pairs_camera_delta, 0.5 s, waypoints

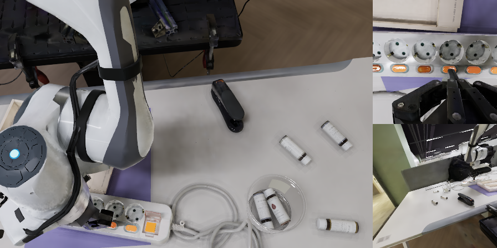R -193 196 723, 1 47 89, 99 14 -8, 0. Camera 788, 0 -45 -89

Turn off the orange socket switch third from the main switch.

position x=+15 y=-4 z=-8 rotation rx=+1.1 ry=+0.1 rz=+1.2 grip=+1
